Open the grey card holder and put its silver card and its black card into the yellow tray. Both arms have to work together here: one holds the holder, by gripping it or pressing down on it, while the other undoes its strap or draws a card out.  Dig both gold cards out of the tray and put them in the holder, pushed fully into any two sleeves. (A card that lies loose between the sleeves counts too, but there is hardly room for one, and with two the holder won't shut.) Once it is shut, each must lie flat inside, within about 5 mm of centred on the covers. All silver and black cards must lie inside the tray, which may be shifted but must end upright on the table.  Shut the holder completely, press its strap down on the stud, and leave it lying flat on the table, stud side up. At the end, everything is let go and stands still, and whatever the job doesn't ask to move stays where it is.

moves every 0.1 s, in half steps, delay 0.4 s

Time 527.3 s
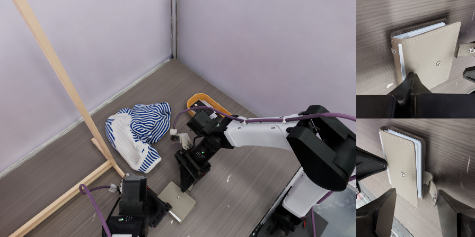C557 R507681302440570461548571552048 L494683288525585546557449564000

R477480483510502490500 L487524482491498508500
R482490485512504489500 L487524482491498508500
R482494485514504488500 L487524482491498508500
R481494483511502491500 L487524482491498508500
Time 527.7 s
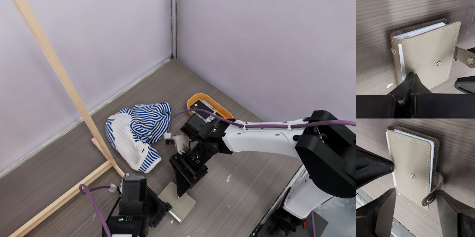C557 R504679298444575465550564558049 L494683288525585546557449564000

R486494487512502489492 L487524482491498508500
R491496492515502487492 L487524482491498508500
R493496495518500483484 L487524482491498508500
R495498496520500482484 L487524482491498508500
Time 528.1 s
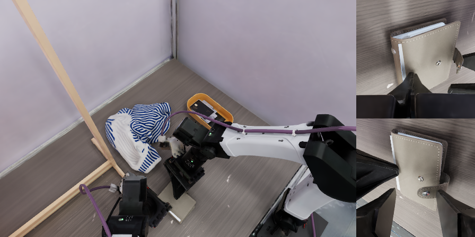C557 R503678297449581472555556562049 L494683288525585546557449564000

R498502501522502478484 L487524482491498508500
R502510503524502474484 L487524482491498508500
R506514506527504471484 L487524482491498508500
R505516504529504470486 L488524484491498508500
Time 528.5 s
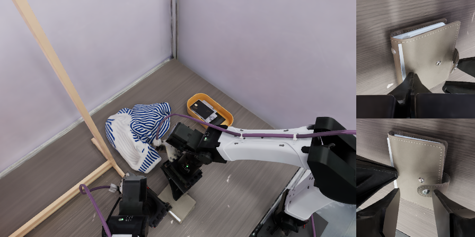C557 R502678296456587479558546567035 L494683288525586546557449564000

R504512502519504477490 L490524483491498508500
R503508501511504487492 L487524482491498508500
R503506501502504492493 L487524482491498508500
R503506501499504494495 L490524483491498508500
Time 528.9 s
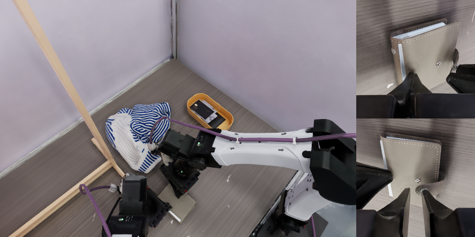C557 R502679297466594492562529573013 L493683288524586546557449564000

R502506499499504494495 L488524484491498508500
R502506499499502494494 L488524484491498508500
R502506499 L487524482491498508500
R503506501 L488524484491498508500
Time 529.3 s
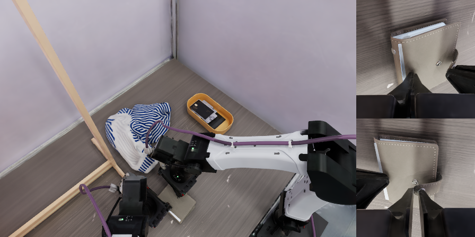C557 R502679297471596498563521575008 L493683288524586546557449564000

R503504501 L488524484490498506500
L487524482490498506500
L487524482490498506500
R502504499 L490522483491498505500
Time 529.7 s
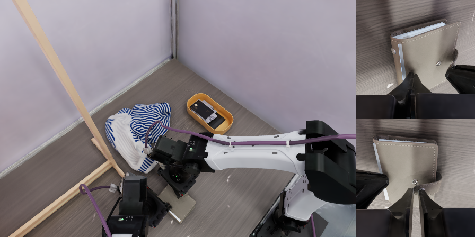C557 R502679297472596499564520574008 L493683288524586546557449564000

L487524482491498505500
R502504499 L489524481490498506500
L489524481490498506500
R502504499 L487524482490498506500
L490524483491498505500
L488524484491498505500
L488524484491498505500
L487524482491498505500
L489524481490498506500
L489524481490498506500
R499502498498500501514 L487524482490498506500
R498502497 L488524484491498505500
R496500493498500501507 L488524484491498505500
R493496492498500504500 L489524481491498505500
R493498492 L490524483491498505500
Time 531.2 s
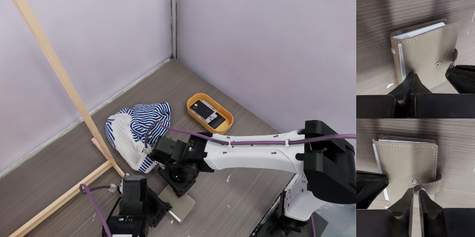C557 R502679297473596499565519574008 L493683288524586546557449564000

R492500491 L490522483491498505500
R491502489 L490522483491498505500
R491504489 L490522483491498505500
R495502491 L490524483491498505500
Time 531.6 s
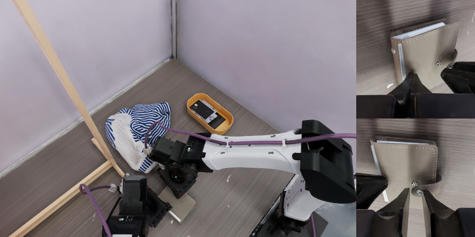C557 R502680296474596498565519573016 L493683288524586546557449564000

R497500495 L490522483491498505500
R501496497 L490524483491498505500
R499496498 L490524483491498505500
R501496497 L490522483491498505500
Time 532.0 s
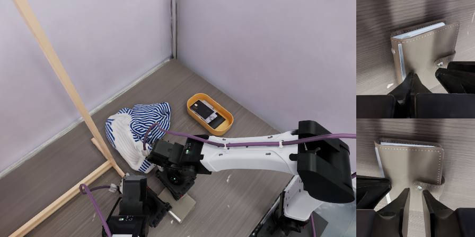C557 R500681295473596498565520573016 L493683288524586546557449564000

R501496497 L490522483491498505500
R501496497 L490522483491498505500
R499492498 L490522483491498505500
R497492499 L490524483491498505500
R498490501 L489524481491498505500
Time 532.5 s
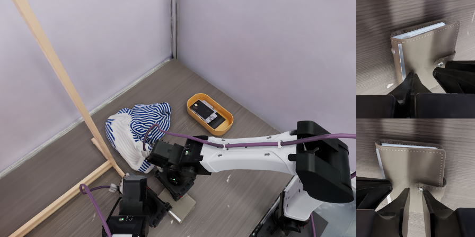C557 R500682295473596498565520573016 L493683288524586546557449564000

R498492501 L490524483491498505500
R498492501 L490524483491498505500
R498492501 L490522483491498505500
R499494503 L490522483491498505500
L488522484491498505500
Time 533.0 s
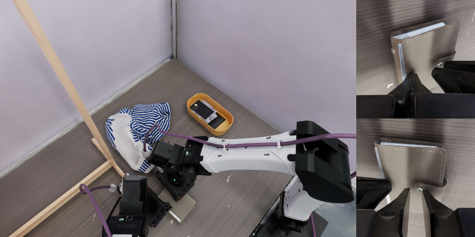C557 R501682295473596497565521573016 L493683288524586546557449564000

L488522484491498505500
L490522483491498505500
L490524483491498505500
R502502503502500499494 L490522483491498505500
